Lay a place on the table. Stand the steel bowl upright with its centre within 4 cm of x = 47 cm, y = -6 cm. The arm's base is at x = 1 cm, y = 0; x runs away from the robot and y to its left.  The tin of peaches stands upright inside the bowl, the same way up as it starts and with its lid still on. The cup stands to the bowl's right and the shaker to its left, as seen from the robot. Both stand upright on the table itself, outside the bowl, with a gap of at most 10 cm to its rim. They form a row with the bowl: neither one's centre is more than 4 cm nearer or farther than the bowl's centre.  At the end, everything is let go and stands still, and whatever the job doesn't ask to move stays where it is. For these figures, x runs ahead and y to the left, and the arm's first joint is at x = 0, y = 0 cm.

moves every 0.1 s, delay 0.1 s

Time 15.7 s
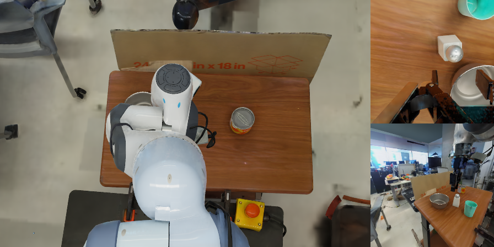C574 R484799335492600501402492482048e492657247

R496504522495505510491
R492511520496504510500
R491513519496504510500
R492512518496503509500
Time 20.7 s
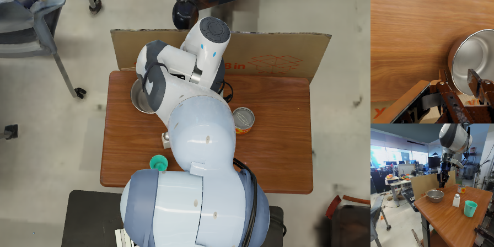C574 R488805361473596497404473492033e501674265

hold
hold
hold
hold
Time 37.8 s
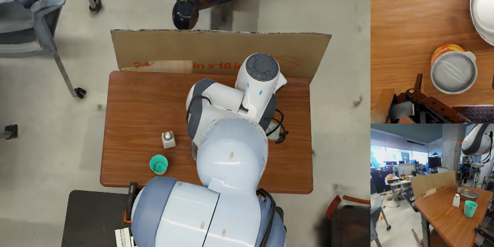C574 R536809342501600500401501510089e505668258

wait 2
R501507502
R502514503
R503520503
R503525504
R502526505
R501524506
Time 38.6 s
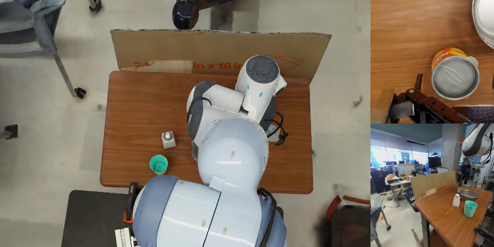C574 R536812341501600499401501511089e506668259

R501518507
R502513508
R502509508
R502508509
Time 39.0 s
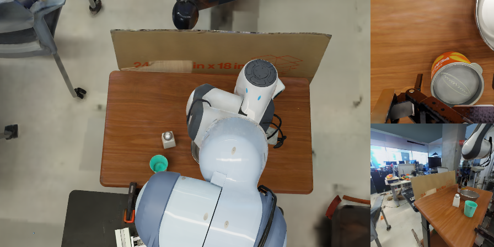C574 R536815341501600498401501511089e506670260

R502508509502499500460
R502508509502499500460
R502507507501499500460
R502506506501499500460
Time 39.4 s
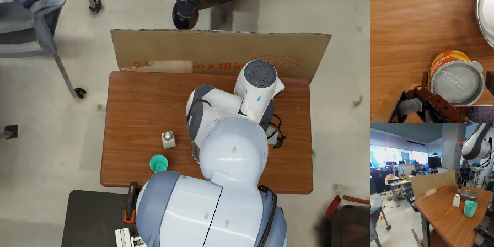C574 R536816341501600500401501511071e506671261

R502504505500499500460
R501504503500499500460
R501504501500500500460
R500504499
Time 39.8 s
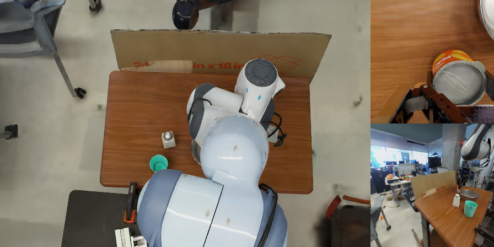C574 R537816343501600500401501510065e507671261

R500504499
R500504499
R500504499
R499499495
R497493491
R497478491
R497464491
R494445489
R491431485
R481436473
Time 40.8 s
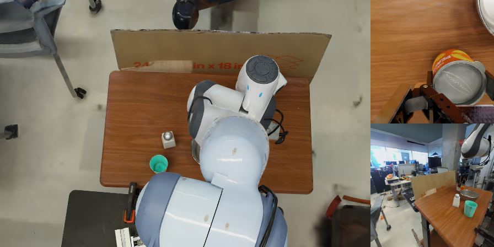C574 R537810345501600502401501510065e506669259

R472447464
R463465455497500501490
R458479450497501501490
R457487449497501500490
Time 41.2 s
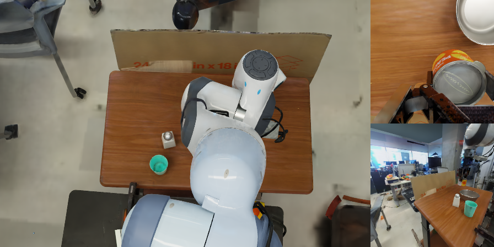C574 R532798340501600502400500509065e503660250

R461490452
R471490462
R475492467
R479493472
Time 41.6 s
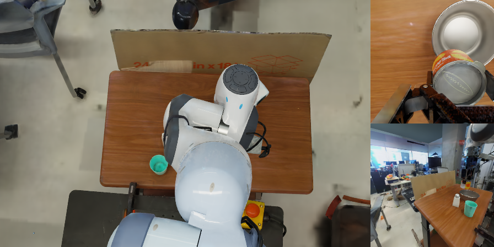C574 R522798330500600499400500508065e499656245

R481495474
R483495477
R486493480
R489494485
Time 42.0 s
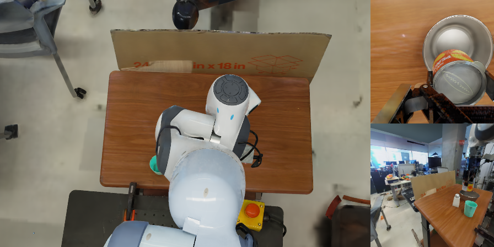C574 R518800326500600499400500508065e498655243

R492495488
R493497490
R494499490
R493501491
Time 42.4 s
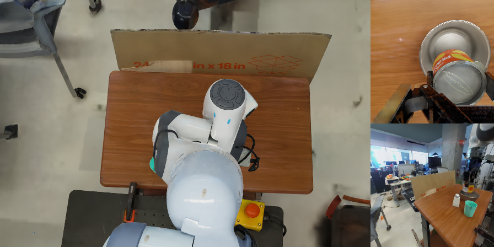C574 R517801324500600500400500509065e497654242

R494501492
R494500493
R495498494
R496497494
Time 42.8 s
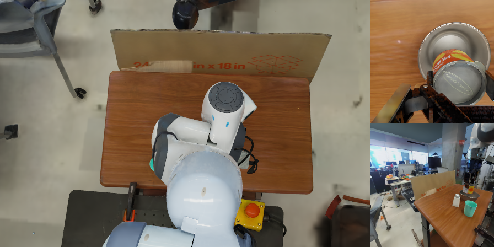C574 R516802324500600500400500509065e497655243

R496496494
R497496494
R498495495
R500494496
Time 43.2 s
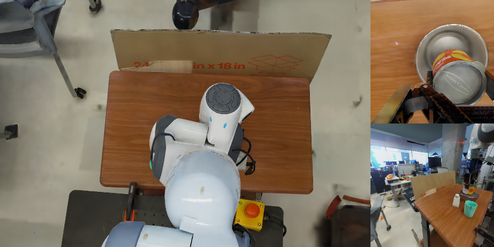C574 R515803323500600500400501510065e497655243

R502494497
R502495498
R502498498
hold
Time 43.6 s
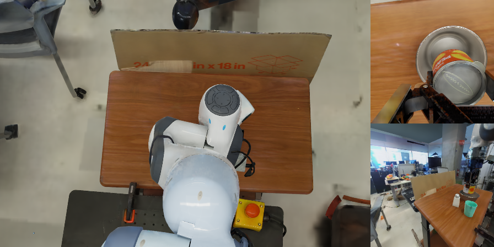C574 R515801322501600500401501510065e496654241

hold
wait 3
R500509503
R501518505
R501526504
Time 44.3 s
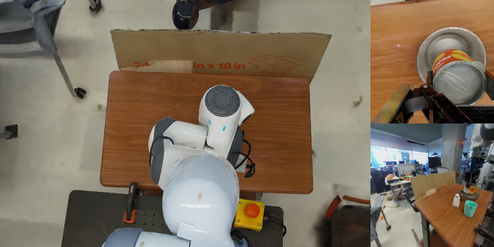C574 R515801322501600500401501510065e496654241

R501531505
R501532505
R501525506
R501521506
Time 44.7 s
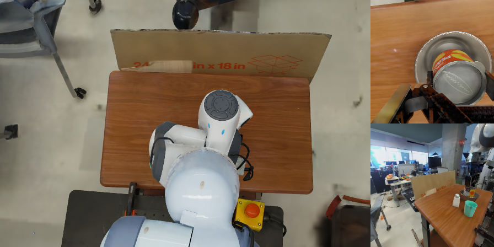C574 R515808321501600500401501510065e497656245

R502517507
R502515508
R502515508
R502513508
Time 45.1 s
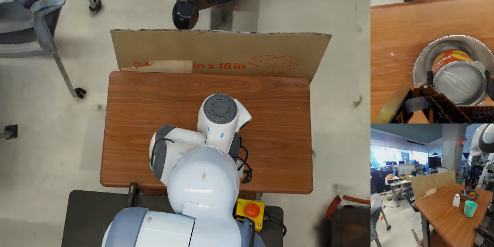C574 R515811320501600499401501510065e498658248

R502514508
R502514508
R502514508
R502512508
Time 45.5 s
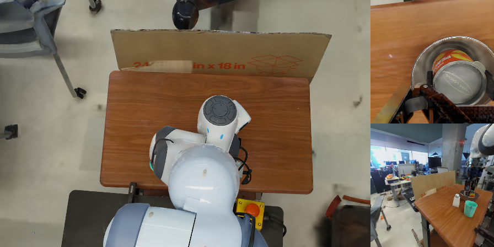C574 R515814320501600499401501510065e498659249

R502510509
R502507509
R502506509
R502506508501500500514
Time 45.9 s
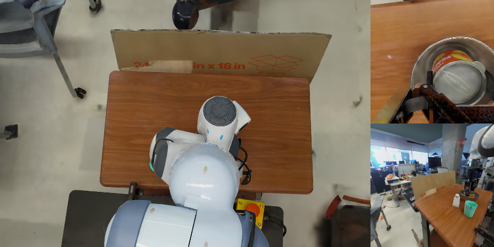C574 R515815320501600499401501510065e498660250

R502506508501500500512
R501506506500500501512
R501505504500500501507
R500503502
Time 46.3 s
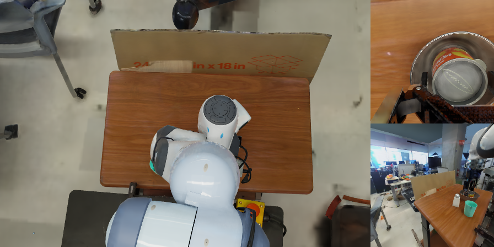C574 R515816322501600500401501510077e498660251

R500502501
hold
hold
hold
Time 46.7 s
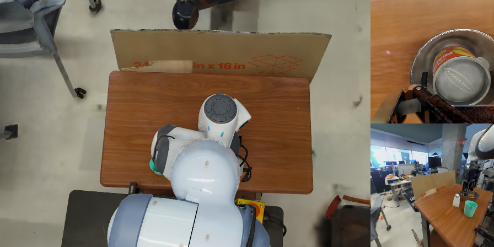C574 R515817322501600500401501510077e499661253

R498498499
R498498499
R498498499
R498498499
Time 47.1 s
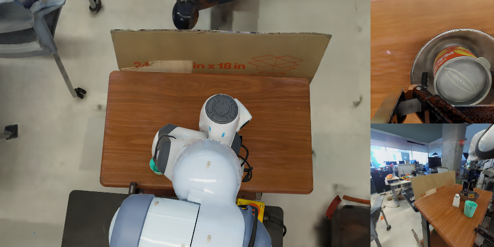C574 R515817322501600500401501510077e499661253

R499498499
hold
hold
hold
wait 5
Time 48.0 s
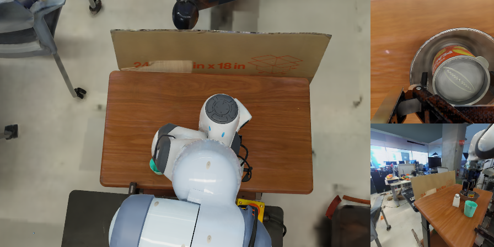C574 R515816323500600500401500510077e499661252

R500500498
R500500498
R499500498
R500500498
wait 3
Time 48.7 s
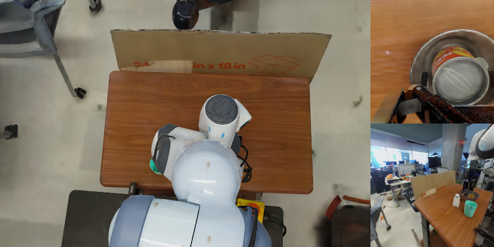C574 R515816322500600500401500510077e499661252

hold
R499494497
R499488494
R495475493
R491463492
R479461489
R468463486
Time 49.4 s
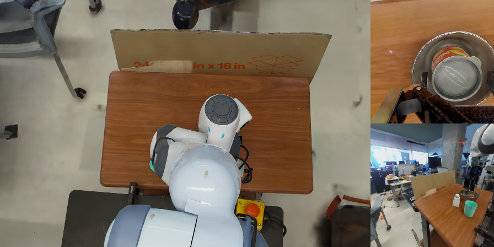C574 R514811321500600501400500510077e498658247

R457472483
R451480482
R450487481
R451491480
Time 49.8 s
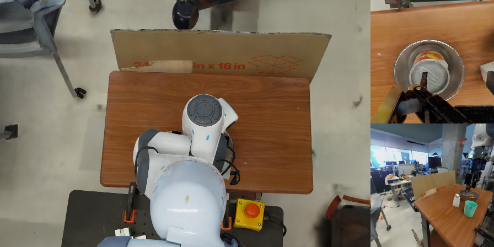C574 R503802318500600501400500508077e493652239

R453493480
R457493481
R468494487
R473497490
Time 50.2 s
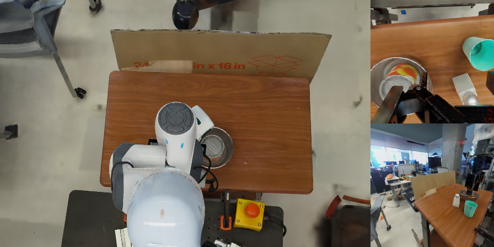C574 R490801312499600500400499508077e489650234

R477499492
R478501494
R479502495
R484502498
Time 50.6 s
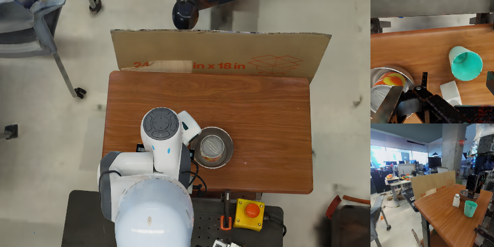C574 R483801309499600499400500509077e487649232

R488504501
R492506504
R493508505
R493510506
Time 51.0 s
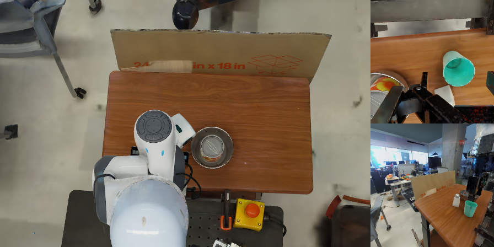C574 R481802307499600499400500509077e487649232

R492512506
R493513507
R494512507
R495510507
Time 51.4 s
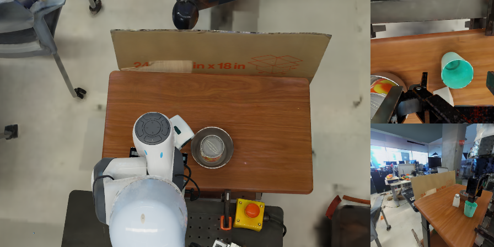C574 R480803307499600499400499509077e486649233

R495508508
R496506508
R496505508
R496505507
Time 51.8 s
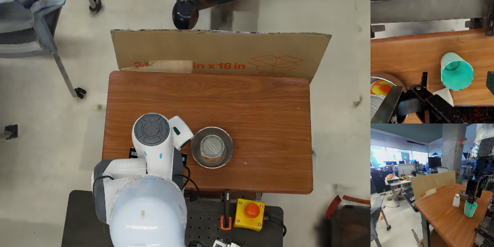C574 R479804307500600499400500510077e486650234

R497504506
R499503505
R501501504
R502500502
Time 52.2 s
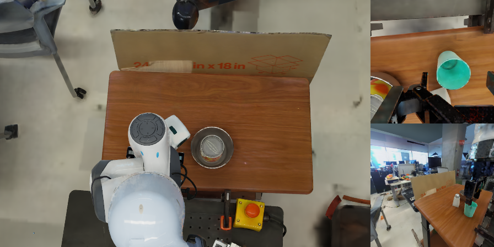C574 R478805309500600500401500510077e486651236

R503499501
R502499499
R502499499
hold
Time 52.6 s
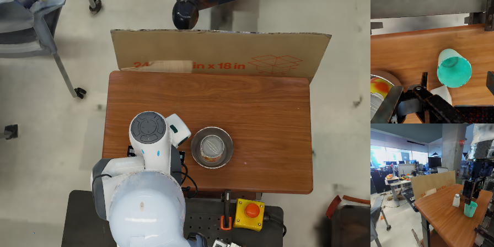C574 R479805309500600500401500510077e486651237

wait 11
R499508500
R499518502
R499525502
R499532502
R499531503
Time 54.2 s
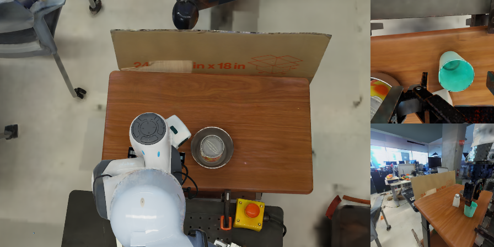C574 R479808308501600499400501509077e486652239

R498528504
R498519505
R497512507
R497507508
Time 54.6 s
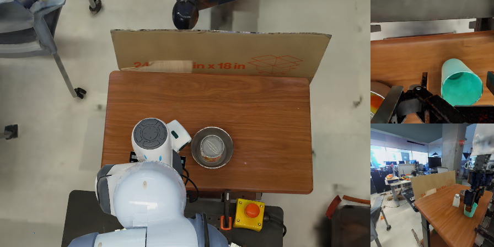C574 R479814307501600499400501508077e486655244

R498505508
R498505507501502500460
R498505506501502500460
R498505505501502500460
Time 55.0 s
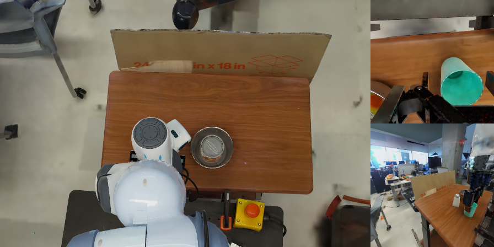C574 R479815308501600499400501509070e486655245

R498504503501501500460
R499503502500501500460
R500502501500500500460
R500502500500500500460
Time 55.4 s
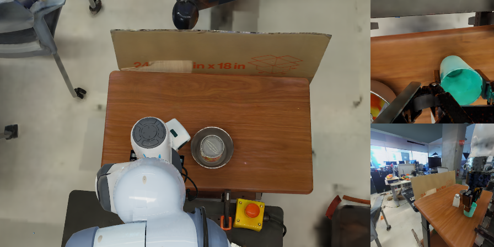C574 R478815309501600500401501510048e486656246

R500502499500500500460
R500502499
R500502499
R500502499
R500502499
R500496496
R500491493
R501476492
R501461492
R506448493
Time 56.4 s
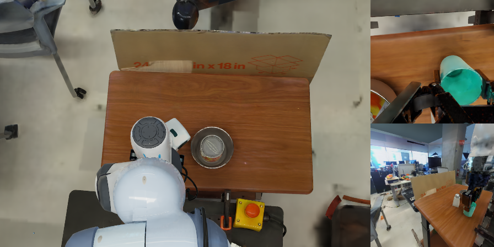C574 R478815310501600501401501510048e486655245

R512440492
R511450490
R508465487
R504480484
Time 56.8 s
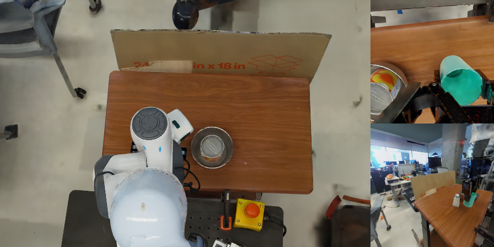C574 R481803312502600502401502511048e486651236

R501489483497499501490
R500492484497499502490
R500491486498499502490
R500491490
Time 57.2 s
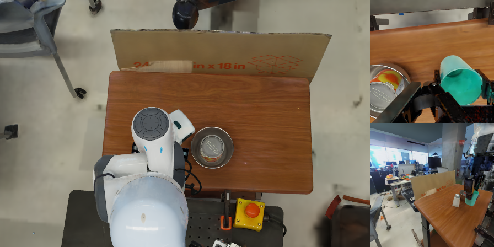C574 R481801310501600501401501511048e486649233

R500491493
R500494496
R500497498
hold
